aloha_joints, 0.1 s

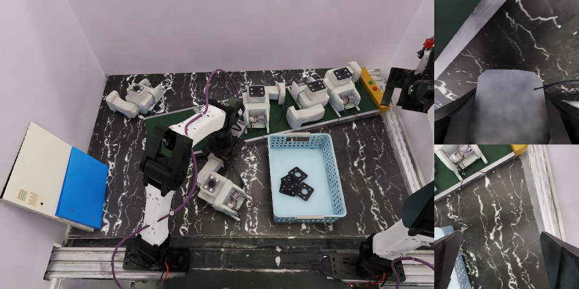R joints -13 91 96 -51 -1 1, 399 -395 262, 68 -16 -72, -23 -97 0, 89. L joints -29 119 91 -62 0 2, 315 131 36, -1 -1 -100, -50 -87 1, 59. Camera -182 65 968, 52 7 -85, 5 -100 -5
[-0.502, 2.085, 1.593, -1.088, 0.008, 0.031, 0.64, -0.230, 1.588, 1.677, -0.893, -0.011, 0.012, 0.97]

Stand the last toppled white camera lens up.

[-0.506, 2.093, 1.612, -1.096, -0.005, 0.026, 0.61, -0.230, 1.588, 1.677, -0.893, -0.011, 0.012, 0.97]
